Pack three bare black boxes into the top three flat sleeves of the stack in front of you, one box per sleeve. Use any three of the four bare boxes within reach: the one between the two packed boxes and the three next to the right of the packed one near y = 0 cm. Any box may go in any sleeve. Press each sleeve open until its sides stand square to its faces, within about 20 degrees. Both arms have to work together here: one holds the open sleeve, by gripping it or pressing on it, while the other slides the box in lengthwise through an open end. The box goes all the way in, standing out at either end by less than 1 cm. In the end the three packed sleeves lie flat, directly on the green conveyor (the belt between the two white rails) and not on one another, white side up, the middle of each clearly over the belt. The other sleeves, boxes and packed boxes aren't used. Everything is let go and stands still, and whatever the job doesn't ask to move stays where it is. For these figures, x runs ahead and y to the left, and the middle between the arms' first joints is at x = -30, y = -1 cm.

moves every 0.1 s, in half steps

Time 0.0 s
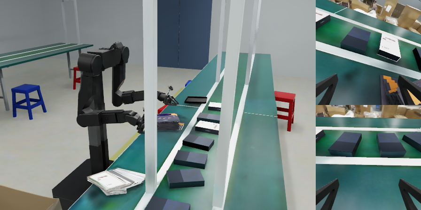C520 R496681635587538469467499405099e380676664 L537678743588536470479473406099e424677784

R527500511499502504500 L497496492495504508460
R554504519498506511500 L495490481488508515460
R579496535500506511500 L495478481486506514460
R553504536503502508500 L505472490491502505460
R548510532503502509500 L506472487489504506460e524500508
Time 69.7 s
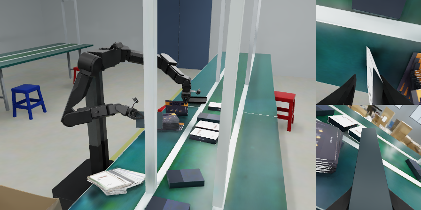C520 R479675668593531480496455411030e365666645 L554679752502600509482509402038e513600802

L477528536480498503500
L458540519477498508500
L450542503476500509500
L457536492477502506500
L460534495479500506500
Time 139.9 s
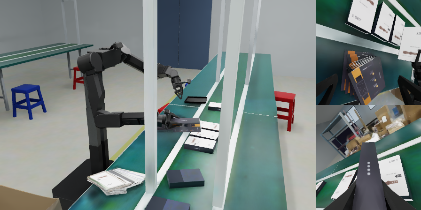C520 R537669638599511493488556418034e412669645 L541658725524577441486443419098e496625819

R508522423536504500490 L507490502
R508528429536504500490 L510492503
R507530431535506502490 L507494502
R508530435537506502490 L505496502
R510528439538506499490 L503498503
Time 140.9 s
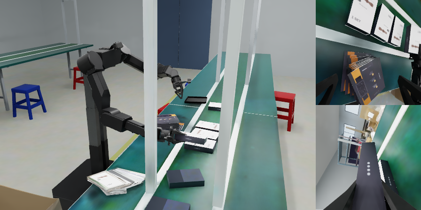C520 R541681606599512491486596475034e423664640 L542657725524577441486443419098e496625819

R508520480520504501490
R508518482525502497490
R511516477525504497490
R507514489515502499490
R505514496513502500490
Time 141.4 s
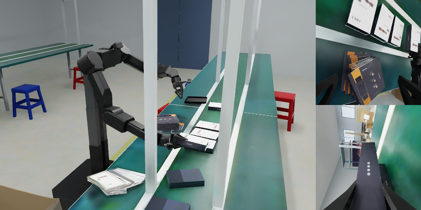C520 R542685601599513490486599491034e427661639 L542657725525577441486443419098e496625819

R506512494515502499490
R510508492515502499490
R509506495512500498490
R507506495512500498490
R505508492513502500490
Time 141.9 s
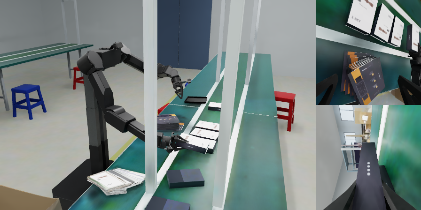C520 R543687598599513489487599501034e429660638 L542657725525577441486443419098e496625819

R505506492510502498490
R503504497
R503500501
R503498503
R503496501
R503496501
R503496501
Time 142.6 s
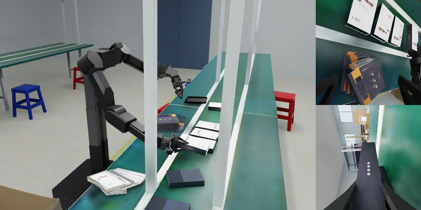C520 R543688597598514489487599505034e430659638 L542657725525577441486443419098e496625819

R503498501
hold
hold
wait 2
R496504482501508502490
R492508465499518503490
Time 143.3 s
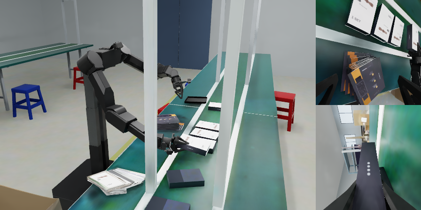C520 R543688596598514485487599506034e431659637 L542657725525577441486443419098e496625819

R494528472503514508490
R501550491505504513490
R503554497505500513490
R497552499504498511490
R492540495501500508490
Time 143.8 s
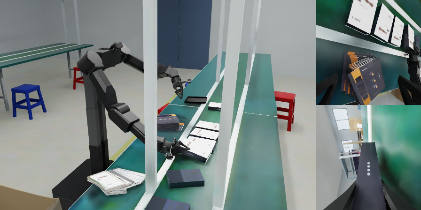C520 R544697594596519482483598511034e436655636 L542657725525577441486443419098e496625819

R488526491498500507490
R495502491498498507515
R502482489498498507515
R507480485502500516534
R512484485506498528523
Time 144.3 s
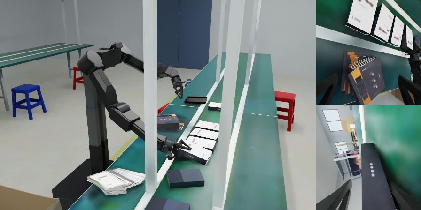C520 R545698593594531484472594518061e437653635 L542657725525577441486443419098e496625819

R516484486510498533531
R522478479510498533522
R511478483509498531524
R490496491510500535514
R468516501507498531507
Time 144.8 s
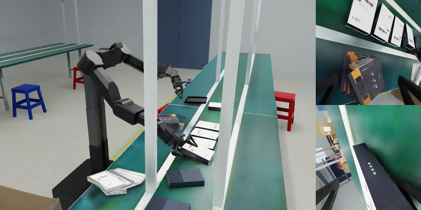C520 R548694592582556490448580529098e443646631 L542657725525577441486443419098e496625819

R463514505504498524500
R463502503498498511500
R457504505495498504500
R451512507495500504500
R457508509
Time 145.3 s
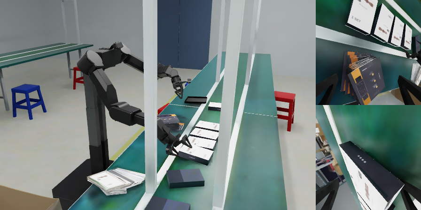C520 R540697595575566493439573531098e438652633 L542657725525577441486443419098e496625819

R467490508
R469482509
R476468509
R476466509
R449448506
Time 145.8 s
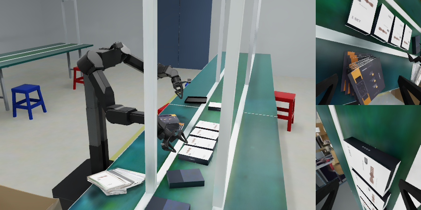C520 R533690599575566493439573531098e430657635 L542657725525577441486443419098e496625819

R418434504
R399426492493502498500e427534503
R397418486492502496500e430524494
R443442489494502494500
R477476489492500496500
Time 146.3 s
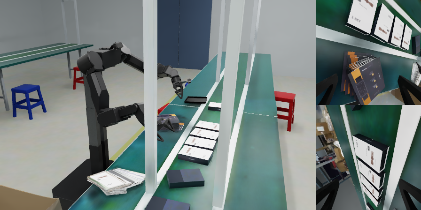C520 R516674599576564492440575530098e419663635 L542657725525577441486443419098e496625819

R489508498
R491510499
R491512499
R491512499
R491512499
R493510498
R495506498
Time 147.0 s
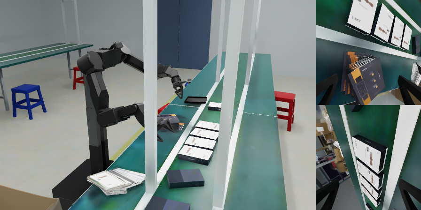C520 R515675599576565492440574530099e418663635 L542657725525577441486443419098e496625819

hold
hold
hold
hold
hold
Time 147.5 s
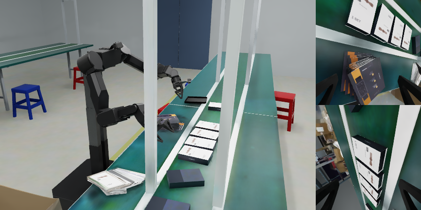C520 R515675599576565492440574529099e418663635 L542657725525577441486443419098e496625819

hold
hold
hold
hold
hold
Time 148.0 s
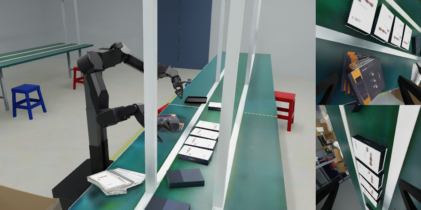C520 R515675599576565492440574529099e418663635 L542657725525577441486443419098e496625819

hold
hold
hold
